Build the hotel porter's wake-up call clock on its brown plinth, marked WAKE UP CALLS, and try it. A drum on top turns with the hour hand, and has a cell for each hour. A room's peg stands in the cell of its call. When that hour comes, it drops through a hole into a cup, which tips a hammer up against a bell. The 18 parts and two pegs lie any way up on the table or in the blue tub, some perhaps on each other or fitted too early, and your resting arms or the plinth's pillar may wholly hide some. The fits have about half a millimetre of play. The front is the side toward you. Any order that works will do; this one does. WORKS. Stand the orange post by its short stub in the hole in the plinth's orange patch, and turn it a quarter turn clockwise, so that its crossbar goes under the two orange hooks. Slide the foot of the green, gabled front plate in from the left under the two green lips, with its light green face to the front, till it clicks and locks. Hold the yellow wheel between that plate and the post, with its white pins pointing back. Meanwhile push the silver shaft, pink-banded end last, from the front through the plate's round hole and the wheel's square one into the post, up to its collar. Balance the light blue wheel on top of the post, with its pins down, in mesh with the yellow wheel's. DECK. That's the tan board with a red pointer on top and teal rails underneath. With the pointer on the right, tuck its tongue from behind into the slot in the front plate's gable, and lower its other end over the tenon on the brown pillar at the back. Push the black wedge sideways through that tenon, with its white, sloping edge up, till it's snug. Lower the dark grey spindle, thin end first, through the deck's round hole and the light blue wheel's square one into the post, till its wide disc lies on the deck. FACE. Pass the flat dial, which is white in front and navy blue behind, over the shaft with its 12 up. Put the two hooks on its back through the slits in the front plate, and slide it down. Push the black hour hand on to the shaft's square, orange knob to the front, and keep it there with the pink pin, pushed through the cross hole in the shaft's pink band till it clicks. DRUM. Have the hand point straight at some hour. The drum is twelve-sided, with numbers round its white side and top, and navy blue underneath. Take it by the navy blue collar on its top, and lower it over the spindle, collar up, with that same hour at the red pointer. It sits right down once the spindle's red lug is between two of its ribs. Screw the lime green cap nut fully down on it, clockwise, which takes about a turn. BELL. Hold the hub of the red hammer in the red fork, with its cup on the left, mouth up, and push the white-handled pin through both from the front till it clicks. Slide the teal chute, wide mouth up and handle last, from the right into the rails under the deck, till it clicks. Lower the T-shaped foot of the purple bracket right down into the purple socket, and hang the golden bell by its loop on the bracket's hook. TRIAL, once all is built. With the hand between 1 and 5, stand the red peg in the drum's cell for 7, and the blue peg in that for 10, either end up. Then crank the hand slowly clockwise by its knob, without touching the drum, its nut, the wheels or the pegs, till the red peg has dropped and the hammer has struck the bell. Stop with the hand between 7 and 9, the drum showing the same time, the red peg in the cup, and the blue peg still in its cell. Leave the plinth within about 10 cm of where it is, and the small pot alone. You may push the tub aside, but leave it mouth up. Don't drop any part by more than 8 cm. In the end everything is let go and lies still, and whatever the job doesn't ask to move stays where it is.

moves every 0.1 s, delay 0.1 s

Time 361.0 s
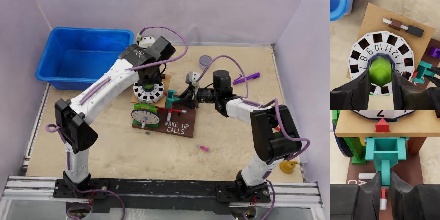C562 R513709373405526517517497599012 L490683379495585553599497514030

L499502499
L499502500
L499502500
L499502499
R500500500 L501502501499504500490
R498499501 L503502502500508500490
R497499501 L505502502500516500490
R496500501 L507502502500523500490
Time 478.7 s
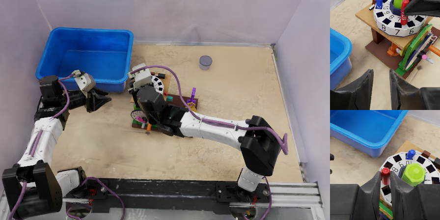C562 R477681372458524588589493544013 L451690363583529547549500413025

R495484507505504506490
R495484507505504506490
R495484506504503506490
R496485503504502505490
R497484502503501505490
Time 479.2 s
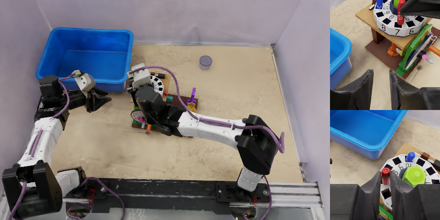C562 R476681373461522589590492542013 L451690363583529547549500413025

R498485501503501505490
R498486501502500505490
R499490500501500503490
R499494499
R500496499
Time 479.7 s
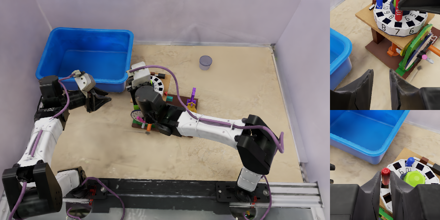C562 R475678374461519590591494541013 L451690363583529547549500413025

R500498499
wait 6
R501501498
R501502498500501500490
R501504498
R502506498500502500490
R502507499
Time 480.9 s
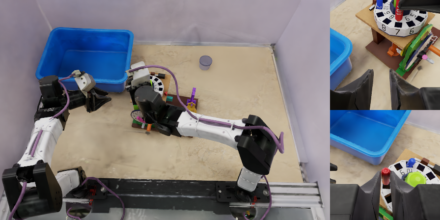C562 R475677373461518590591494541013 L451689363583528547549501413025

R503508500500503500490
R503508500
R503508500
R503508500
R502508500
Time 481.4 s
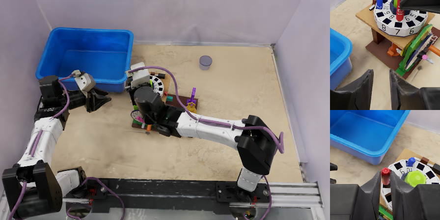C562 R475677373462518591591494540013 L451689363583528547549501413025

R502508501
R502508500
R501507500
R500505500
R499502500
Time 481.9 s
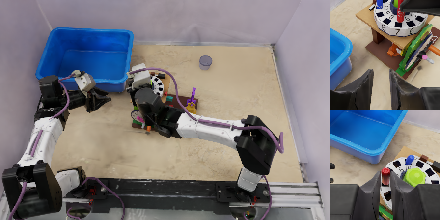C562 R476679373463518591592494539013 L451689363583528547549501413025

R499502501
R499503500
R500503500
R500504500
R500504500
R499503500
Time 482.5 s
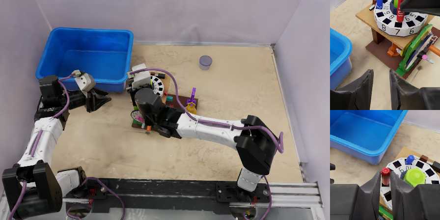C562 R476679373463517591592494538013 L451689363583528547549501413025

R499502500
hold
hold
hold
hold
hold
